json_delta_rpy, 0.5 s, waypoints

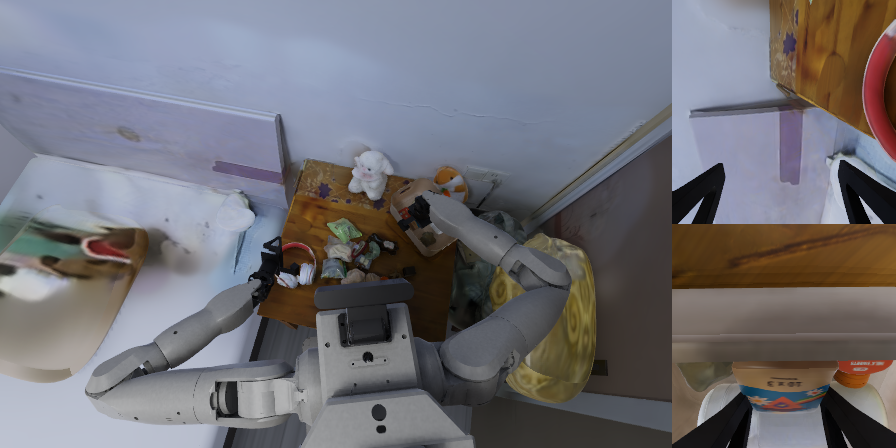R 554 -324 81, 6 -10 -99, 90 44 1, 46. L 462 243 182, 85 -30 -43, -41 13 -90, 79. Camera 38 54 1375, 38 -2 -92, -10 -100 -2

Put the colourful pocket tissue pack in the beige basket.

{"right": {"position": {"x": -3.0, "y": -0.2, "z": -24.8}, "rotation": {"roll": -0.5, "pitch": 0.6, "yaw": -0.2}, "grip": 0.46}, "left": {"position": {"x": -0.1, "y": 0.0, "z": -0.2}, "rotation": {"roll": 0.0, "pitch": 0.1, "yaw": 0.1}, "grip": 0.89}}
